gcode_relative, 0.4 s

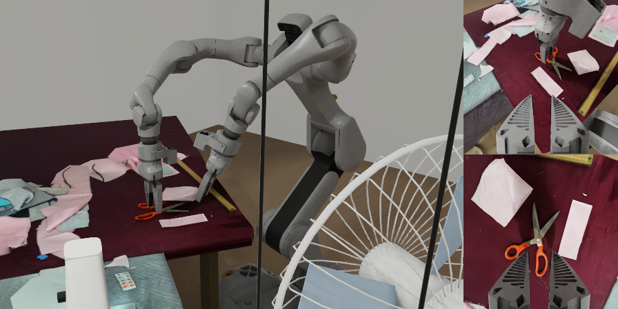R 551 -106 38, -1 1 -100, -2 100 1, 54. L 462 77 130, 24 -34 -91, -82 -57 0, 46. Base. Camera 1247 1398 828, -53 -78 -34, -83 56 0

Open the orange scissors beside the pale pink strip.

T1 G91 G1 X7.2 Y-10.8 Z2.5 A0.0 B0.1 C-7.5 S68.8
T2 G91 G1 X0.0 Y0.0 Z0.0 A0.0 B0.0 C0.0 S48.2
